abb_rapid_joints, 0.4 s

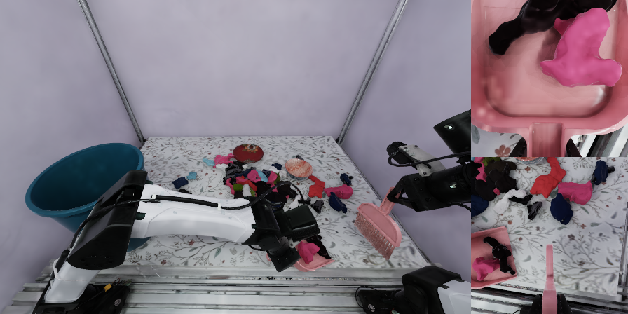R joints 15 49 67 -82 2 5, 162 -357 246, 45 8 -89, 18 -98 0, 7. L joints -79 133 105 -42 -4 -12, 117 -119 44, 15 -34 -93, -92 -40 0, 26. Camera -92 8 579, 77 2 -64, 2 -100 -1
T_ROB_R: MoveAbsJ [15.0,49.0,66.9,-81.7,1.9,5.1], vmax, fine, tool0;
T_ROB_R: g_MoveTo 7.5;
T_ROB_L: MoveAbsJ [-78.5,132.7,105.4,-41.7,-4.3,-11.8], vmax, fine, tool0;
T_ROB_L: g_MoveTo 25.5;

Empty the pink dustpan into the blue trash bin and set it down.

T_ROB_R: MoveAbsJ [6.2,50.2,71.1,-81.9,-3.5,-5.0], vmax, fine, tool0;
T_ROB_R: g_MoveTo 0.0;
T_ROB_L: g_MoveTo 0.0;
